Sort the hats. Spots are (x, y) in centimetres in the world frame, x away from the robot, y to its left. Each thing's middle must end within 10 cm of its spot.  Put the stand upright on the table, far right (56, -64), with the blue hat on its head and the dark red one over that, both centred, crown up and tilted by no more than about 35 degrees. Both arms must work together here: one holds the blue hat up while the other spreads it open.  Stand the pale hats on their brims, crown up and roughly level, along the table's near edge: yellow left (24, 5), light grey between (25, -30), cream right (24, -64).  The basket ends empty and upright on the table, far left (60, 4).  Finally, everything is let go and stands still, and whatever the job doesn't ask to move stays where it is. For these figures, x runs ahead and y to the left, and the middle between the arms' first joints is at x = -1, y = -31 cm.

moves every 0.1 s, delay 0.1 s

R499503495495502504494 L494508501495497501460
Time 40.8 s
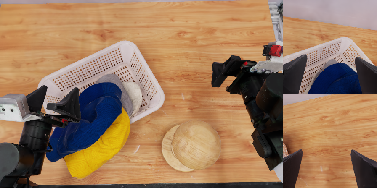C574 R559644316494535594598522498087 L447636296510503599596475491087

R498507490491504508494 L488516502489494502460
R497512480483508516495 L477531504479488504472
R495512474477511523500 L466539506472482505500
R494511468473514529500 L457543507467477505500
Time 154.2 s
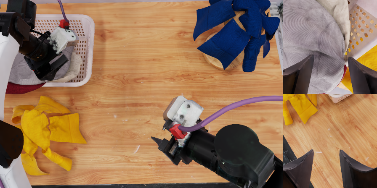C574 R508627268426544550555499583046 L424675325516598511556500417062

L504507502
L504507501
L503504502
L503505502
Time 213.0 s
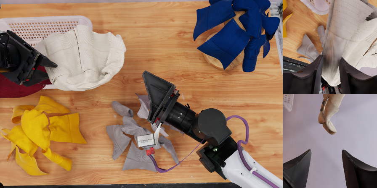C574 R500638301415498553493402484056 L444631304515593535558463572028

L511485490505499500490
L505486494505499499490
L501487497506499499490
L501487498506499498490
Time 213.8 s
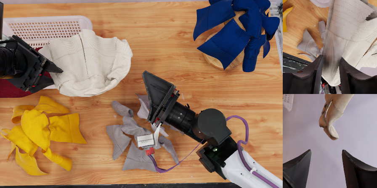C574 R500638301415498553492402484056 L447629300513593535558464573028

L503496503503500498490
L503500504
L502502505
L502503503
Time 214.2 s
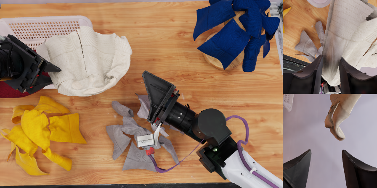C574 R500638301415498553492402484056 L447627300514591539558460572028

L502503502
L501503501
L501503501
L501503501
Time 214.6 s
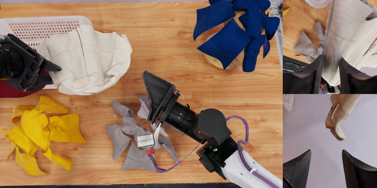C574 R500637301415498553492402484056 L447627301514591540557460571028

L501503501
L501503501
L500503501
hold
hold
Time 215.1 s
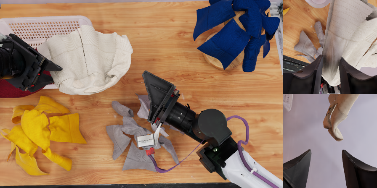C574 R500637301415498553493402484056 L447627301515591539557460572028

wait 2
R495495506505497500500
R489488512510495501500
R484481518515493501500
R479476524520491501500
R478476522518493501500
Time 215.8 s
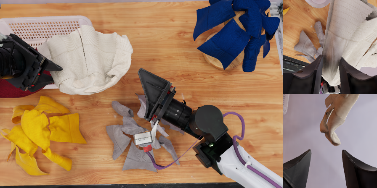C574 R497636303413494549494403478056 L448628301515591539558460572028

R476478519515494501500
R477483514510496501500
R478487512507497500500
R483494507505498500500
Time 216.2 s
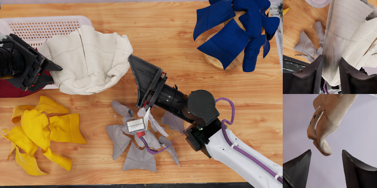C574 R491630310412487545498405468056 L448628301515591539558460572028

R489499504504499499500
R494503504
R496502504
R496502504
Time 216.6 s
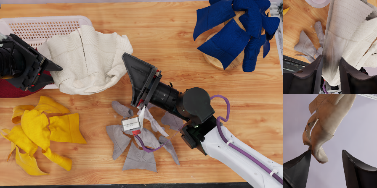C574 R488629310411486543499406466056 L448628301515591539557460572028

R496502504
R496502504
R498500502
R499498501
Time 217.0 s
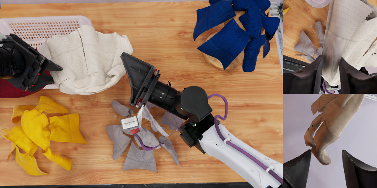C574 R488630311411486543497406465056 L448628301515591539557460572028

R500497500
R500498500
hold
hold
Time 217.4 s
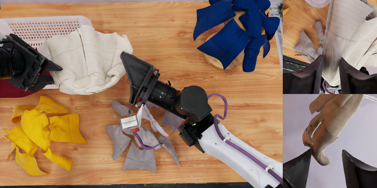C574 R487629311411485543498407463056 L448628301515591539557460572028

hold
R500501500499499500460
R500501500499500500460
R500501500499500500460
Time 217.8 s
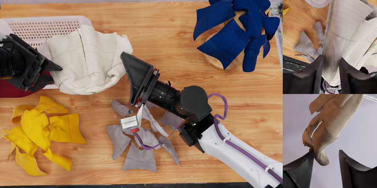C574 R487629311411485543498407463032 L448628301515591538558461572028

R500500500499500500481
R500500499499499500482
R500499499499499500483
R500499499500499500483
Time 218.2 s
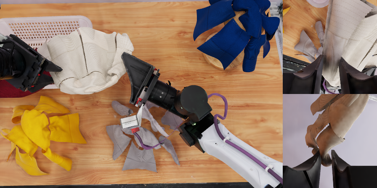C574 R488630311411486543497407464018 L447628301514591538558461572028

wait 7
R500498499
R500498499
R500498499
R500498499
R500498499
R500498499
R500498499
R500498499
hold
R500498499
R499498499
hold
R500498499
R500498499
hold
hold
hold
hold
R500497499500500501490 L500500500501500498490
R500496499 L500501499502500496490
R500494500500500503490 L501504497503500490490
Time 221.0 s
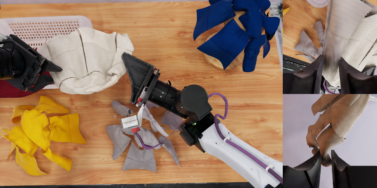C574 R488630312411486543497407465017 L447628301515591538557461572027

R500492499499500504490 L502506496504500484490
R501489499499501506490 L503507496505500478490
R502486500500502507490 L505507497506500474490
R504482502501503508490 L507507500506499471490
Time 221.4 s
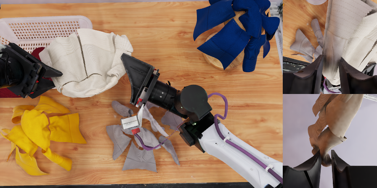C574 R487630311410487542499405468017 L447632299525587542553451570027

R506479503502504509490 L509508502506499469490
R507476504503504510490 L511507504505498469490
R507474504503504511490 L512506504503498470490
R507473503504504511490 L511502504500497473490
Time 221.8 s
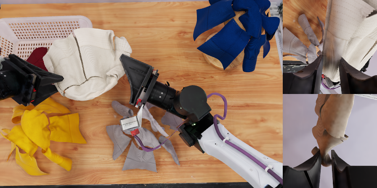C574 R486631310410487541501404471017 L448637298544575550541434563028

R507472503505505511490 L511499504498497477490
R507471502506505510490 L509496502496497481490
R506471501507504510490 L508495500494497485490
R505471500507503509490 L507495497493497487490
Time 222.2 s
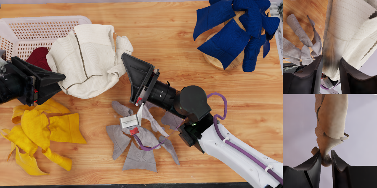C574 R487631311411486544502404473017 L449639300552566554533426558028

R504472499507502509490 L507495496492497488490
R504473499507502509490 L507496495491497488490
R503475498507502508490 L506498494490497488490
R503479498506501507490 L506500493490497490490
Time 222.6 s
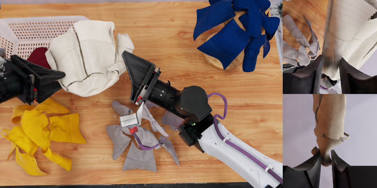C574 R488628312412483545504404472018 L449637301554564555531424557029

R502484498505501505490 L505502494491498492490
R500489498504500503490 L503502495493498495490
R499494498503500502490 L501503497495498497490
R498498498 L499504498496498500490
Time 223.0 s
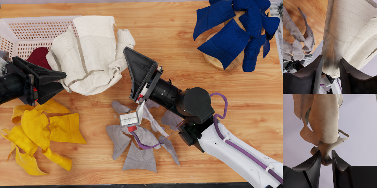C574 R489624312414477545509406468019 L451636300559561553524425561029

R498501499 L498505499497498501490
R498503499 L497504500
R498504500 L497503502
R498504500 L497503502
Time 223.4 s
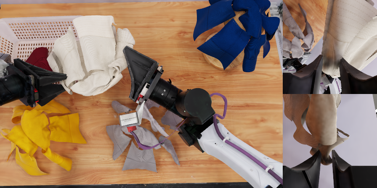C574 R489623312414475545510406467020 L452637299560562551522426564029

R499504500 L497502502
R499503500 L497502502
R499503499 L498501502
R499503500 L498501503
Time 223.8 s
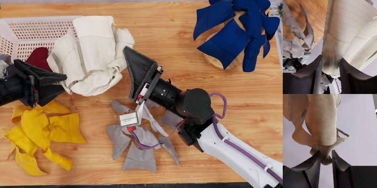C574 R488623312414475545510406467020 L451637299559563551522427564029

R499503500 L498501503
R499502500 L498500503
L498500503
L499500503
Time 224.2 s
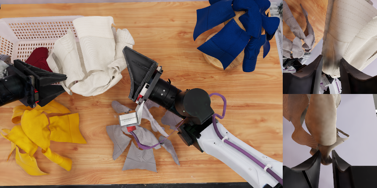C574 R488623312414475545510406467020 L451638299559563551522427565029

L499500503
L499499502
L499499502502501501514
L499499502502501501506
L500499502502501501506
R497503497498497499490 L502499501503503502500
R497505497498497498490 L502499501504504502500
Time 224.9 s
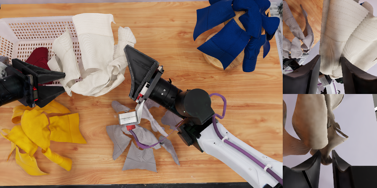C574 R489622313415474547510407465020 L450638299558564551519429567037

R497505497498497498490 L502499501504504502500
R497504497498497498490 L502499501504504502500
R497504497498497498490 L500498499504503502500
R497504497498497498490 L498496499504503502500
R497504498498497499490 L496494498503502501500
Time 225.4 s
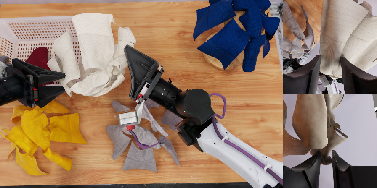C574 R489622313415474546509407466020 L450638299557564551521428566037

R497504498498498499490 L497493496503502501500
R498503498 L497492497
R499502498 L498492498503501500500
L499491499503501500500
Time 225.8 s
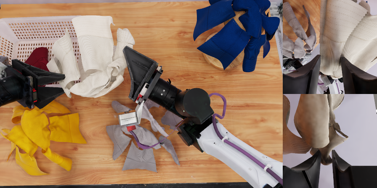C574 R488624312414476545509406467020 L450638298557565550522429566037

L499491499503501499500
L499491500503501499500
L499491500503501499500
L500491500503501499500
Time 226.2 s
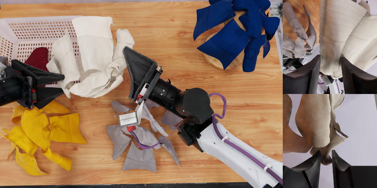C574 R488624312414476545509406467020 L450638298557565550523428566037

L500493500
L501496499
L501497499
L501497499
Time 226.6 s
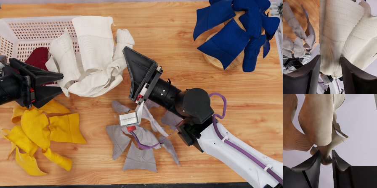C574 R488624312414476545509406468020 L449637298558564551523427565037

L501497499
hold
hold
hold
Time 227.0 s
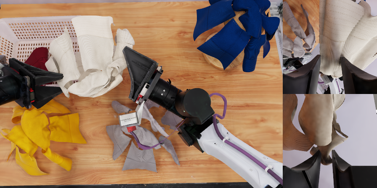C574 R488623312414476545509406467020 L449636298558563551523427564037

hold
hold
L494492495500500500513
L487485489500500500513
L477477483500499501510
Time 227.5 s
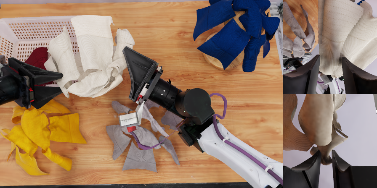C574 R488623312414476545509406468020 L449635298558562552522426564044

L470476477498499502500
R503499503 L461488485495495508500
R506499507501504500490 L454501494493492512500
R510499511501506500490 L444519506488487518500
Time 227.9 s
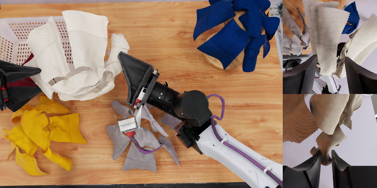C574 R485624308411476539511406469016 L439624296553561559522423560050

R512499514501508500488 L434534515484482521500
R512501514500508500490 L436548517477477522500
R511502514500508499490 L444554514472473521500
R508502512500507499490 L462559506466471516500
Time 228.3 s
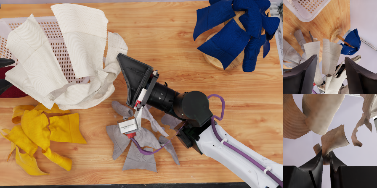C574 R485623308411475538512406468011 L421628302530573561524432569050

R507502510500505499490 L475562501461468512500
R503503506499503499490 L487562496460468508500
R500503503 L493559492461469506500
R498503501 L492555489465471505500
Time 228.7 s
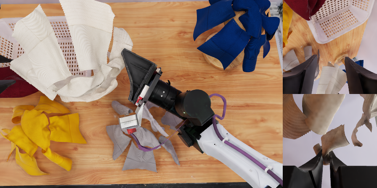C574 R488623311413475543510406466011 L415642307509590543510456589050

R498503500 L492552486469474505500
R498503500 L493550486476481504500
R498502500 L495550487481487503500
L497545487485492503500
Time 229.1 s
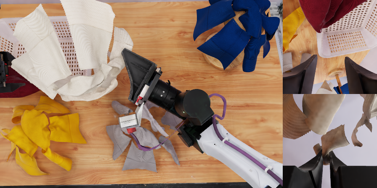C574 R488623311413476544509406467011 L414654309501597525491476597050

L498543487487495502500
L499533488489496502500
L499525487490497502500
L500519486490498502500
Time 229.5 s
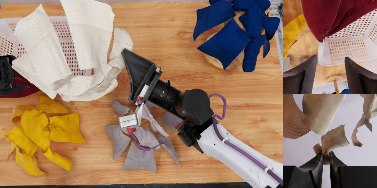C574 R488624311413477544509406468011 L413661309499598521487479597050

L500519484490498502500
L501519482489498501500
L501519482489499501500
L501516483490499501500
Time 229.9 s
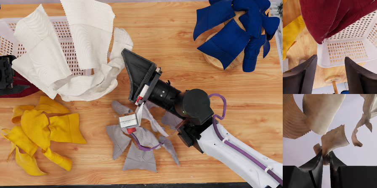C574 R488624311413476544509406468011 L413663309498598521486479597050

L501512486492499501500
L501507490494499500500
L500503494497500500500
L500500498
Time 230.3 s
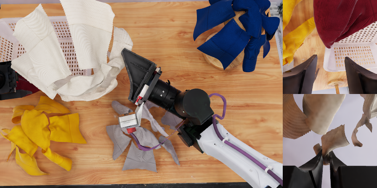C574 R487623311413476543509406467011 L413666306498599513485486598050

hold
hold
L500498501
L499498501
L499499501
L500499501
L500499501
L500498501
L500499501
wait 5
R506502495496505503490 L500499501500500500524
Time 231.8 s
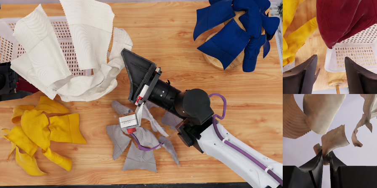C574 R487623311413476543509406467011 L413666305498599513485487598050

R511504489492509506490 L500499501500500500524
R523508479484518511490 L500499501500500500517
R531509468478524516490
R540507462474531520490
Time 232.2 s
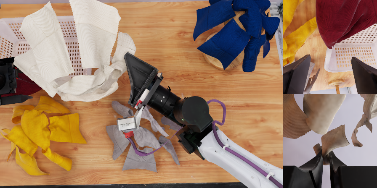C574 R489626307418477552511404475011 L413666305498599513485487598073

R549510464470536522490
R555520468466540522490
R559532471463542520490
R560539471461543519490
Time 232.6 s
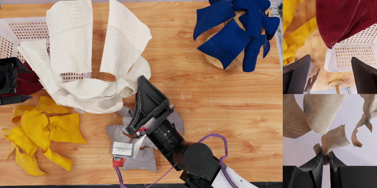C574 R498621293440477576529404494011 L413666305498599513485487598073

R561544468460543517490
R560542465461543517491
R560534461463542517491
R561532458464542517492
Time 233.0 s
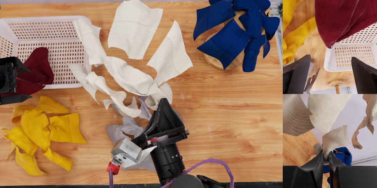C574 R510627283472501596550415516009 L413666306498599513485487598073

R563537453463542515492
R566541447461543515492
R569542439457545516492
R582548430455550517492
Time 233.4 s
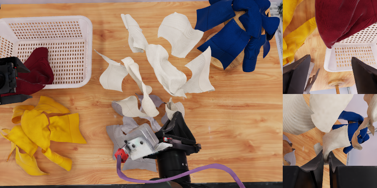C574 R517629277493524597568430522009 L413666306498599513485487598073

R598550422453555518492
R613558420456556518492 L497506501
R626566421460557515492 L495513502
R631573429468553508493 L495522504
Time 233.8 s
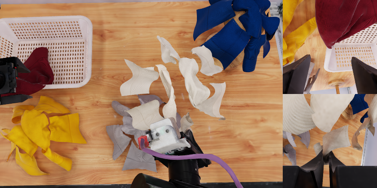C574 R527640268508552585584450522008 L413666306498599513485487598073

R627573441478545502493 L495530505
R603568457488529496493 L495536504
R578562474493517494493 L495536505
R554559490495505493493 L495530505
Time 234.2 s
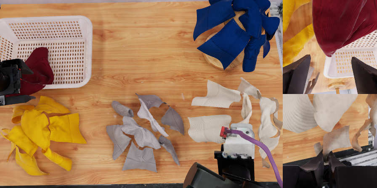C574 R563661255536570562592461491008 L413673307498599512486488598073

R537556501497496493493 L495524505
R520548505497491493493 L495516503
R510542505497490492493 L496511501
R504534504497491492493 L496508499
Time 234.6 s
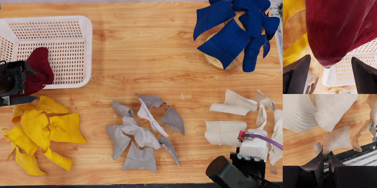C574 R574677254538571560592462486008 L413678308498599513486487598073

R505530501496494492493 L497508497
R507521498496496492493 L497508496
R509514496496497492493 L497508496
R510510495496498492493 L497507496
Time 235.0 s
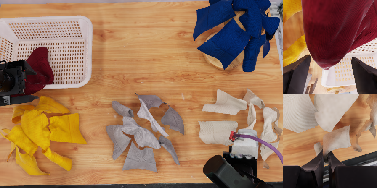C574 R573683256535570562592463491008 L412679308498599513486487598073

R512509493496498492493 L498503499
R513510492495498491493
R514510491494498491493
R513508492495499491493
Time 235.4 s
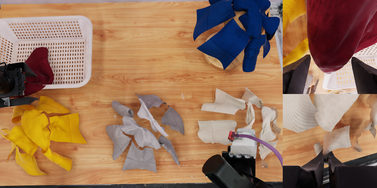C574 R573684256535570562592462492008 L412680308498599513485487598073

R509503495497499494493
R507500496498500495493
R506499497499500496493
R505499498
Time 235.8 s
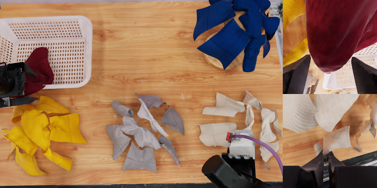C574 R574686255537571560591458494008 L412680308498599513486487598073

R504499500
R503499500
hold
hold
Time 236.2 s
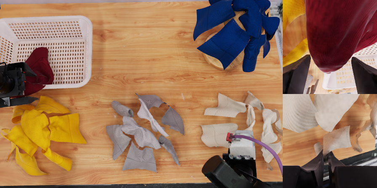C574 R575686254538570560590456494008 L412680308498599513486487598073

hold
hold
hold
hold
R499500500500500501531 L501500499500501500460
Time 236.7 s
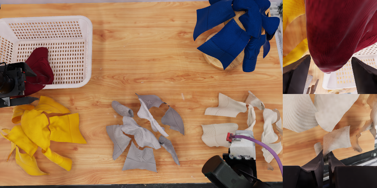C574 R575686254539570560589456494008 L412680308498599513486487598073

R499500500500500501531 L501500500500501500460
R499500500500500501527 L501500500500501500460
L500500500500500500460
L500500500500500500460
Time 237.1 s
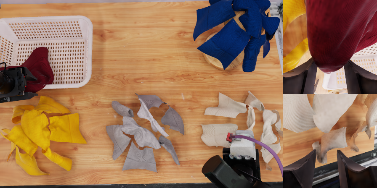C574 R576685254539570560589455494038 L412680308498599513486487598046

L500500500500500500460
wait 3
R495493493
R490485486
R484470483502496501500
